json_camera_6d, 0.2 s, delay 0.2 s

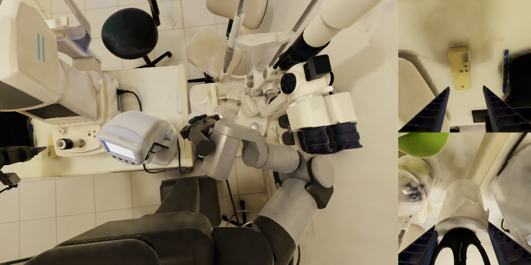R -11 -37 626, -19 -20 96, -90 43 -9, 76. L -689 67 689, -3 -8 100, -100 1 -2, 57. Camera 761, -1 -10 -99
{"right": {"position": [-0.011, -0.037, 0.626], "rotation": [0.393, 0.882, 0.259, -0.901, 0.426, -0.086], "gripper": 0.076}, "left": {"position": [-0.689, 0.067, 0.689], "rotation": [0.012, 0.997, 0.081, -1.000, 0.014, -0.025], "gripper": 0.057}}

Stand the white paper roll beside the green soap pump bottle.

{"right": {"position": [-0.004, -0.030, 0.631], "rotation": [0.390, 0.888, 0.243, -0.906, 0.417, -0.071], "gripper": 0.035}, "left": {"position": [-0.689, 0.067, 0.689], "rotation": [0.011, 0.997, 0.082, -1.000, 0.013, -0.025], "gripper": 0.058}}
